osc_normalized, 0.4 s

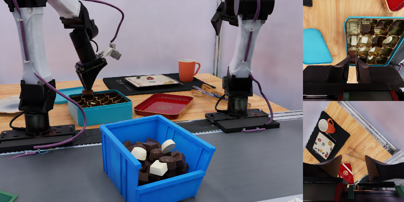R 266 -401 258, 56 -37 -74, -71 -67 -21, 84. L 237 149 86, 6 -32 -94, -98 -21 1, 19. Camera -860 203 354, 93 -24 -29, -25 -97 0

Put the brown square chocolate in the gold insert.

[0.000, 0.000, 0.000, 0.000, 0.000, 0.000, -1.00, 0.002, 0.000, -0.001, 0.001, -0.001, 0.008, 0.86]
